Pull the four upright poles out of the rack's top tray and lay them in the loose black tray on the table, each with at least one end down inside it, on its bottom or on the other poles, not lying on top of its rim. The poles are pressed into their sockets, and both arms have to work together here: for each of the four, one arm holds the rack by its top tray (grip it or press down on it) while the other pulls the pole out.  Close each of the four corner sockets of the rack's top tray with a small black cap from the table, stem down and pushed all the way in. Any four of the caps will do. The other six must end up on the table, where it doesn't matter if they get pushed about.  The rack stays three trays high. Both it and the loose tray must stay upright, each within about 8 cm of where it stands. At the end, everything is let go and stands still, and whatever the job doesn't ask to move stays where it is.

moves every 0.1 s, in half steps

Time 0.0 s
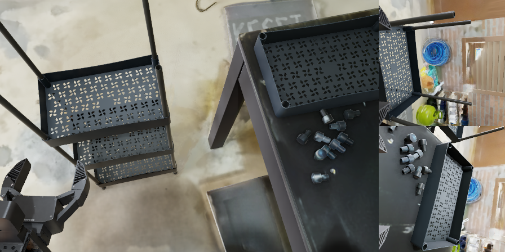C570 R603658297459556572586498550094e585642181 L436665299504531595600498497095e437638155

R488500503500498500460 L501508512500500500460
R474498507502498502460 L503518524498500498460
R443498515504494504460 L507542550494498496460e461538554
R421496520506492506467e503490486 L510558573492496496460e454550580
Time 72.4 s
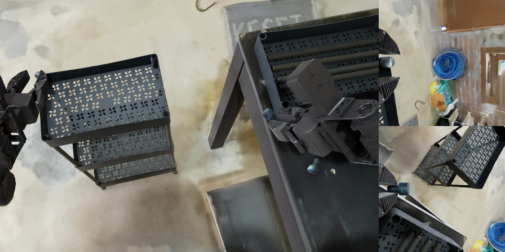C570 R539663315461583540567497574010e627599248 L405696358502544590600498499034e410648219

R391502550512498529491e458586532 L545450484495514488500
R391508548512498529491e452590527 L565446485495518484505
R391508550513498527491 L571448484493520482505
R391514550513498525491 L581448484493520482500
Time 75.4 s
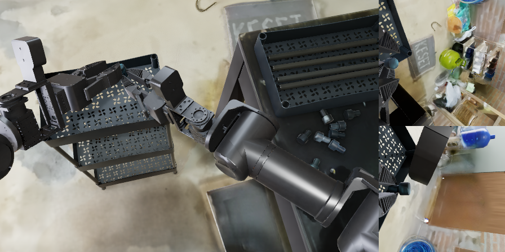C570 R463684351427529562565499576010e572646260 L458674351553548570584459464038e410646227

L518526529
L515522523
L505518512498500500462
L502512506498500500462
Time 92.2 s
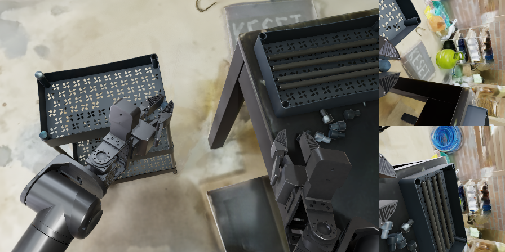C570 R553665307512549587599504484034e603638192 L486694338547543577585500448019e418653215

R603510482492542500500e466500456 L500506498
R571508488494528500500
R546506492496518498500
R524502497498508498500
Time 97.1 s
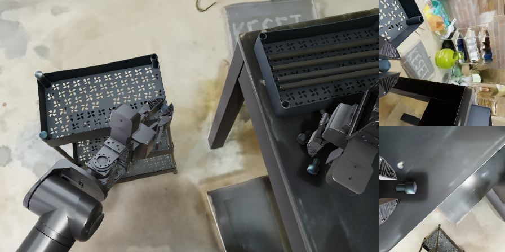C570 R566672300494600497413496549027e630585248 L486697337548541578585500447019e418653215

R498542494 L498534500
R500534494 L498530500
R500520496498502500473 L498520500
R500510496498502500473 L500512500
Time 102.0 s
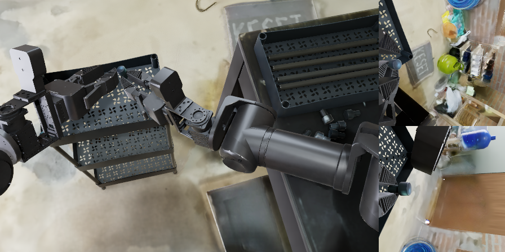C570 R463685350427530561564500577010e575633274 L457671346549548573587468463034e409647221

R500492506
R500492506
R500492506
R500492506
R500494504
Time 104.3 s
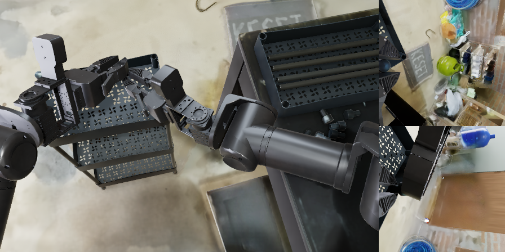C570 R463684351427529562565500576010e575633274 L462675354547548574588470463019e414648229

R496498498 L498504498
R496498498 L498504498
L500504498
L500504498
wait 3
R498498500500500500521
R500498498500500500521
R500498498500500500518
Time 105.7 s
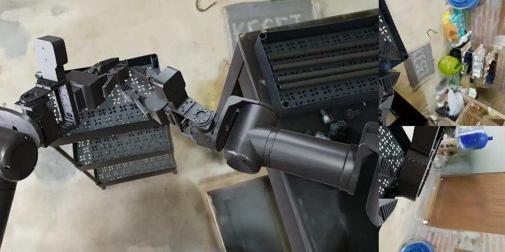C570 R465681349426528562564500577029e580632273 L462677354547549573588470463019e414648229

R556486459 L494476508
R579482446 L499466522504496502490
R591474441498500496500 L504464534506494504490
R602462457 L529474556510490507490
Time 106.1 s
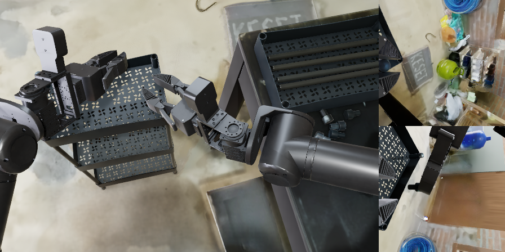C570 R478676341427528562565500576029e595628269 L461674357545550574589472465019e415647231

R604454472500502498500 L542490574509484511490
R593454491 L560514581511484515490
R578456500498500498500 L558526585513482519490
R554468503 L554550567513482519490
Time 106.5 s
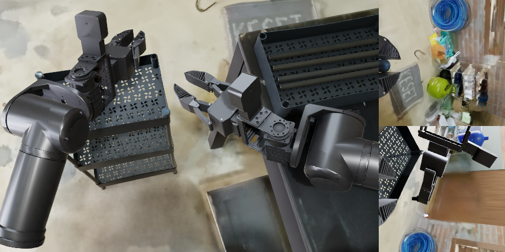C570 R497665338427529562565500576029e611617263 L470678374526547584597487478019e429648242

R538482504500498500500 L549562553515484521490
R516498497 L533576526511486519490e539494522
R514506501 L524576509509490517490e523492517
R508510500 L506556504505496510490
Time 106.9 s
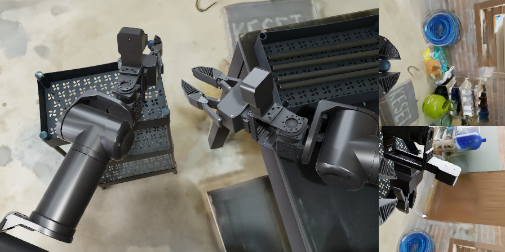C570 R499662338426528561563500577029e614615262 L476690379512543590599500486019e438647246

R508510500 L504538500
R506510500 L500510504
R506510500 L502500504
R506508500 L504492504
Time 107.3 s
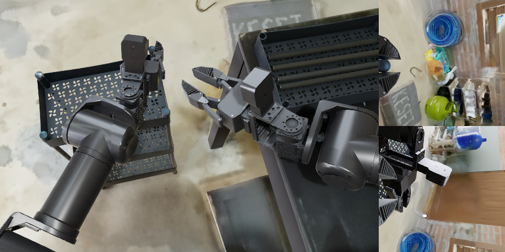C570 R500663338426528561564500577029e614615262 L476696379512543590599502486019e439647246

R506506500 L504490504
R504504500 L504490504
L504490504
L504492504
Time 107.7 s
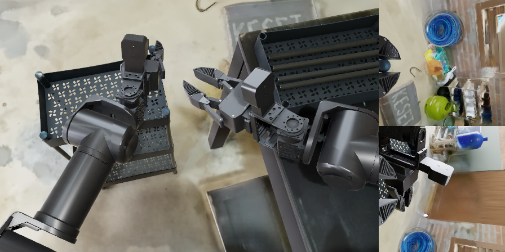C570 R500663338426528561564500577029e614615261 L476696379512543590599502486019e439647246

L502494502
L500496502
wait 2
L500508500
L500518500
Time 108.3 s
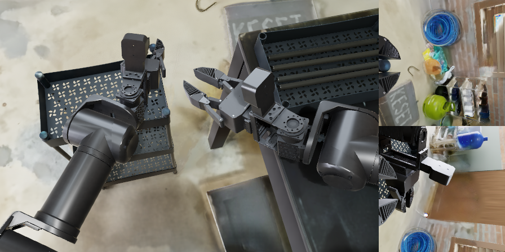C570 R500663338426529561564500577029e614615261 L477695380512542590599501486019e440647247

L500532498
L498536496
L500534496e495490514
L498532496e493488516
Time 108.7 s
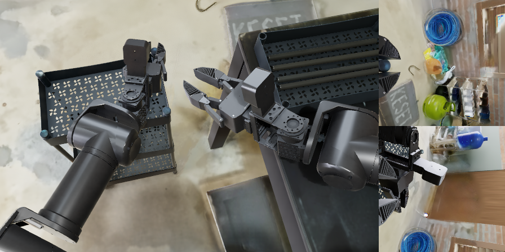C570 R500663338426529561564500577029e614615261 L477699380512541590599500487019e441646248

L496522498
L498510498
L498506498
L498506498
L498506498
L498506498
L498506498
L498506498
L498504498
L498504498
L500504498
L500504498
L500504498
L498504498
L500504498
L500504498
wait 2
L500502498500498500516
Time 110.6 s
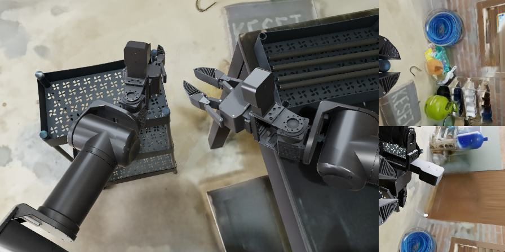C570 R500663338426529561564500577029e614615261 L477702380512542590599501486019e440645249

L500502498500500500516
L500500500500500500514
L500484508504500498506
L498468502e470496500
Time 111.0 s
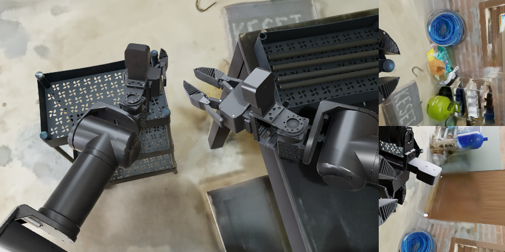C570 R500663338426529561564500577029e614615261 L477703379512543590599501486033e440645249

L499460490e456498494
L501446478
L504442468
L489444447
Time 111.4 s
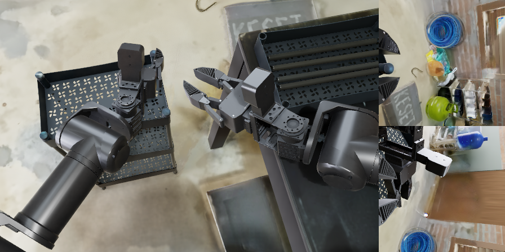C570 R500663338426529561564500577029e614615261 L474695373511543590599502487034e429646244

L478440433
L481452443
L492464460
L501478480
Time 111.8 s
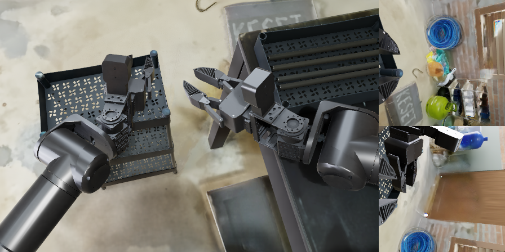C570 R500663338426529561564500577029e614615261 L469689363511543590599501487034e419647236

L502486494
L506490500
L504490500
L504492500
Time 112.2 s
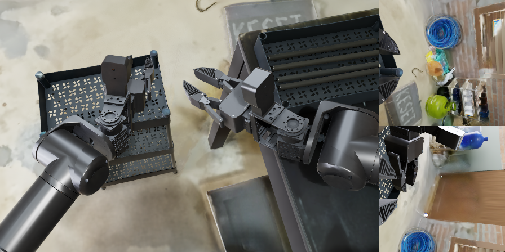C570 R500663338426529561564500577029e614615261 L470688363512542590599501486034e419647235

L502496502
hold
hold
hold
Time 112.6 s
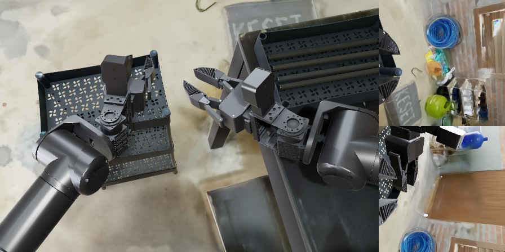C570 R500663338426529561564500577029e614615261 L470687363512542590599501486034e419647235

hold
hold
hold
hold
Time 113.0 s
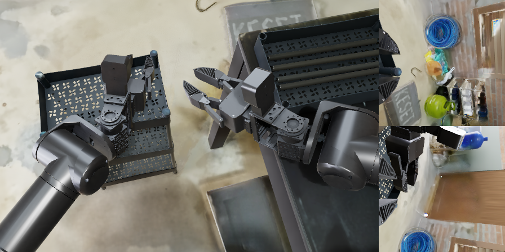C570 R500663338426529561564500577029e614615261 L470687363512542590599501486034e419647235

hold
hold
hold
hold
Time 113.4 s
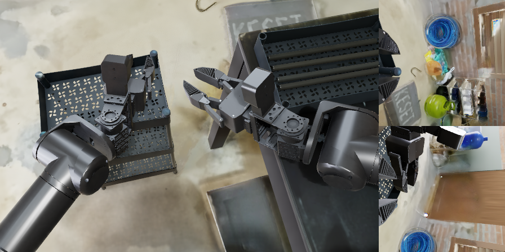C570 R500663338426529561564500577029e614615261 L470687363512542590599501486034e419647235

done
